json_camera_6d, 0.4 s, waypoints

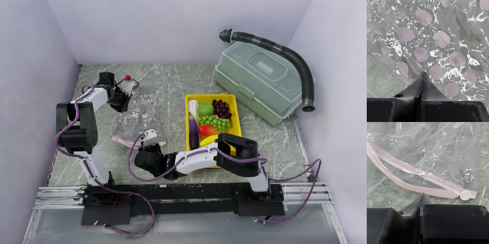R -153 108 951, -41 -50 76, 90 -35 26, 0. L -276 -64 1071, 31 7 95, 79 54 -30, 0. Camera 942, 1 -51 -86
{"right": {"position": [-0.153, 0.108, 0.951], "rotation": [-0.134, -0.794, -0.593, 0.903, -0.345, 0.257], "gripper": 0.000}, "left": {"position": [-0.276, -0.064, 1.071], "rotation": [0.531, -0.840, -0.114, 0.789, 0.538, -0.296], "gripper": 0.000}}

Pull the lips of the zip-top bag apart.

{"right": {"position": [-0.148, 0.127, 0.980], "rotation": [-0.142, -0.793, -0.592, 0.928, -0.315, 0.199], "gripper": 0.000}, "left": {"position": [-0.270, -0.045, 1.095], "rotation": [0.530, -0.842, -0.098, 0.790, 0.532, -0.304], "gripper": 0.000}}
